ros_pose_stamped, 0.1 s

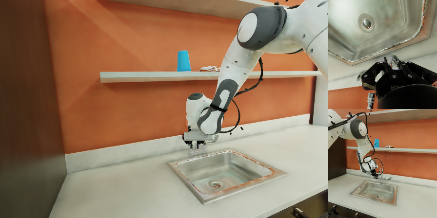R 712 -44 82, 41 -21 -89, 44 90 -1, 31. Camera -72 422 434, 93 -34 -13, -35 -94 -5
pose: {position: {x: 0.7122, y: -0.0444, z: 0.0821}, orientation: {x: 0.217, y: 0.948, z: -0.058, w: 0.227}}
gripper: {position: 0.0308}

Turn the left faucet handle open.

pose: {position: {x: 0.7001, y: -0.0541, z: 0.0864}, orientation: {x: 0.175, y: 0.960, z: -0.040, w: 0.215}}
gripper: {position: 0.0311}
